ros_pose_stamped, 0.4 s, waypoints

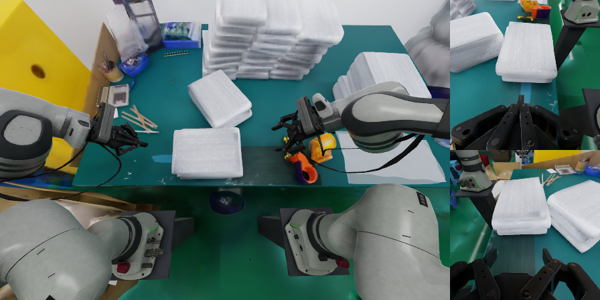R 331 -203 163, -1 71 -71, 100 1 -1, 88. L 316 311 169, 4 -61 -79, -100 -6 0, 0. Camera 70 -1 706, 38 -1 -93, -2 -100 0
right_pose: {position: {x: 0.3314, y: -0.2027, z: 0.1630}, orientation: {x: -0.650, y: -0.656, z: -0.268, w: 0.275}}
right_gripper: {position: 0.0882}
left_pose: {position: {x: 0.3161, y: 0.3108, z: 0.1686}, orientation: {x: 0.690, y: -0.649, z: 0.234, w: 0.221}}
left_gripper: {position: 0.0000}

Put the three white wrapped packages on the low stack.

right_pose: {position: {x: 0.3314, y: -0.2001, z: 0.1581}, orientation: {x: -0.641, y: -0.664, z: -0.264, w: 0.278}}
left_pose: {position: {x: 0.3160, y: 0.3087, z: 0.1652}, orientation: {x: 0.680, y: -0.657, z: 0.234, w: 0.228}}
